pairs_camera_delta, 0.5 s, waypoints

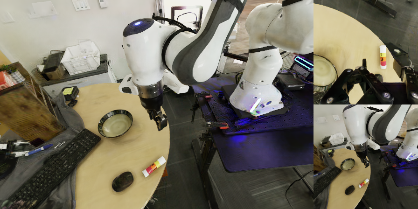R -2 70 539, 11 68 72, 50 59 -63, 60. Camera 661, -10 -70 -70

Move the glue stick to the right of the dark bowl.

position x=-14 y=+156 z=+41 rotation rx=-1.9 ry=-4.3 rz=-3.9 grip=+1
